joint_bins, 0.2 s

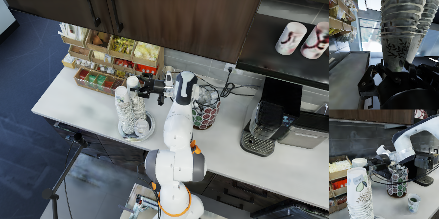R joints 52 11 -38 -109 99 85 -124, 493 430 404, -26 96 7, -96 -26 -8, 71. Camera -126 11 1337, 49 19 -85, 36 -93 0

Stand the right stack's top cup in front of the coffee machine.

128 131 128 127 129 127 126 207
